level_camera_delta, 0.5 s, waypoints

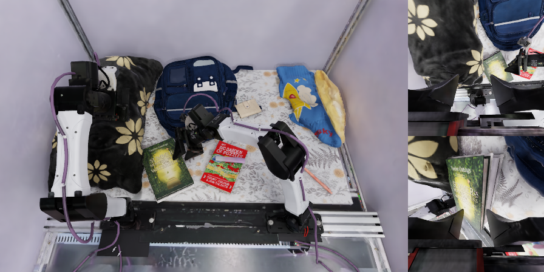R -106 868 420, -71 70 -7, 65 70 30, 61. L -301 649 464, 4 82 57, 100 1 -9, 82. Camera 946, -1 86 51, 100 2 0

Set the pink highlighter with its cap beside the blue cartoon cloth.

R538449511510500483501 L500500500500500500499
